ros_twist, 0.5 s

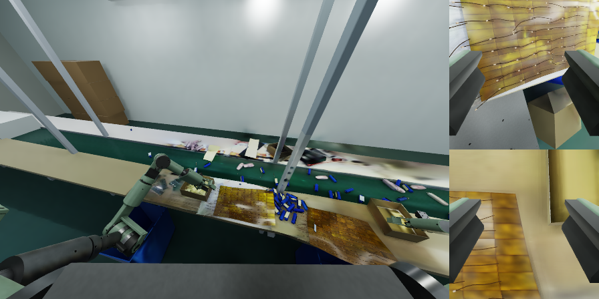R 374 -850 154, 47 -16 -87, -31 -95 1, 54. L 555 92 167, 3 -66 -75, -24 -73 64, 53. Base. Head 0 37. Camera 102 2 818, 79 1 -61, 1 -100 0

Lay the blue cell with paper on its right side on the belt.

right_twist: {linear: {x: 0.000, y: 0.000, z: 0.000}, angular: {x: 0.00, y: 0.00, z: 0.00}}
right_gripper: {position: 0.053}
left_twist: {linear: {x: 0.000, y: 0.000, z: 0.000}, angular: {x: 0.00, y: 0.00, z: 0.00}}
left_gripper: {position: 0.053}
cmd_vel: {linear: {x: 0.050, y: 0.007}, angular: {z: 0.027}}
head: {pan: 0.00, tilt: 0.00}
